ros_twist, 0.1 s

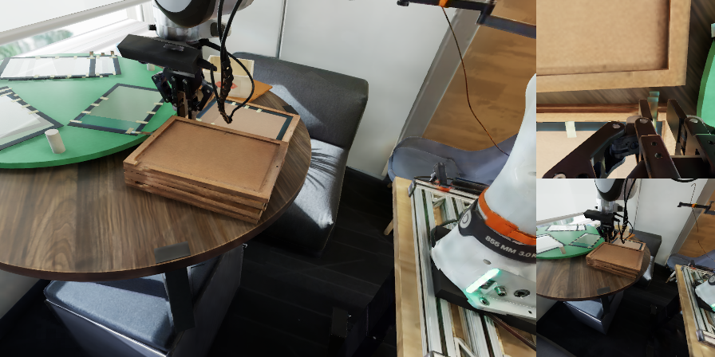R 637 -12 45, -1 0 -100, 100 8 -1, 22. Camera 295 485 391, 21 -74 -65, -93 -36 12

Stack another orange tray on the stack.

twist: {linear: {x: -0.051, y: 0.014, z: 0.117}, angular: {x: -0.01, y: 0.00, z: 0.70}}
gripper: {position: 0.022}
